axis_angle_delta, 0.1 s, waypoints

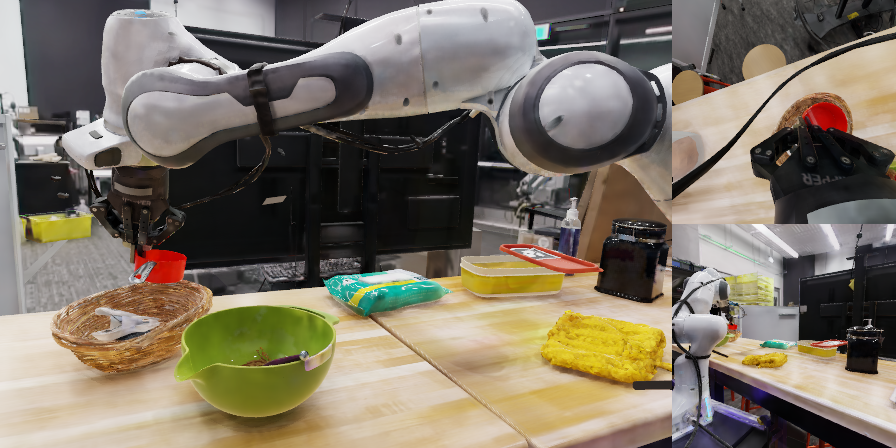R 679 470 145, 41 -3 -91, -46 -87 -18, 6. Camera -31 618 318, 79 -58 -17, -59 -81 3

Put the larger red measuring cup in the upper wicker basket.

position: 0.4 0.4 -6.5; rotation: -0.47 0.88 0.07 5.2; gripper: 0.0
